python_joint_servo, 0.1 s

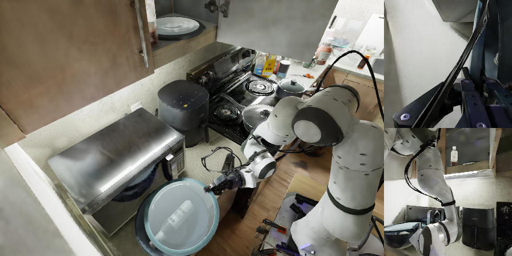R joints -2 21 -11 -155 106 78 98, 429 169 163, 46 87 16, 5 16 -99, 12. Camera 235 532 930, 43 -57 -70, -80 -60 0
arm.servo_j([-0.033, 0.359, -0.200, -2.703, 1.859, 1.357, 1.710])
arm.gripper.move(0.012)

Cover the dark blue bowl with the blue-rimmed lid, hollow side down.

arm.servo_j([-0.033, 0.382, -0.189, -2.700, 1.885, 1.354, 1.679])
arm.gripper.move(0.000)
